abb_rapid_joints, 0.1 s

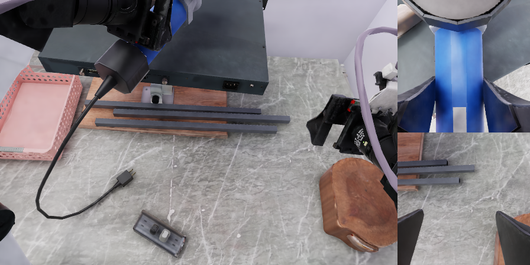R joints -5 54 53 -28 -7 5, 308 -306 238, 88 5 -48, -1 -99 -13, 88. L joints -33 107 139 -63 -1 -1, 394 60 392, 73 -44 -52, -51 -86 1, 56. Camera 2 -3 700, 51 -4 -86, 1 -100 6
T_ROB_R: MoveAbsJ [-4.7,54.3,52.8,-27.6,-7.1,4.5], vmax, fine, tool0;
T_ROB_R: g_MoveTo 88.4;
T_ROB_L: MoveAbsJ [-32.6,107.2,138.9,-63.4,-1.1,-1.2], vmax, fine, tool0;
T_ROB_L: g_MoveTo 56.4;

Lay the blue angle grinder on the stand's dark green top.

T_ROB_L: MoveAbsJ [-34.9,114.2,144.9,-60.9,-5.8,-3.8], vmax, fine, tool0;
T_ROB_L: g_MoveTo 16.1;
